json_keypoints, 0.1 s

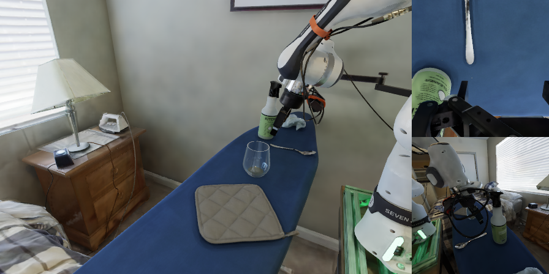R 354 -255 79, 30 4 -95, 1 100 4, 87. Camera 200 592 437, 43 -80 -42, -88 -47 -1
{"arm": {"points": [317.5, -260.2, 192.9, 353.2, -308.9, 76.2, 353.8, -202.0, 80.9]}}

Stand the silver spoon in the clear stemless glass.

{"arm": {"points": [292.7, -293.2, 179.9, 329.0, -349.7, 66.9, 329.6, -242.7, 64.3]}}
